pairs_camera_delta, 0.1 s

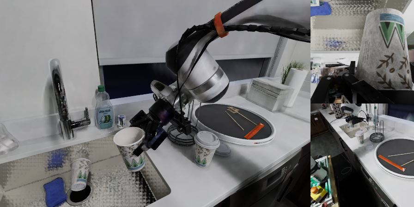R -76 124 446, -70 70 -13, 50 35 -79, 78. Camera 462, 4 -91 -41

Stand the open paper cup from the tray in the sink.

position x=-72 y=+52 z=-6 rotation rx=+0.6 ry=+0.7 rz=+1.9 grip=-1
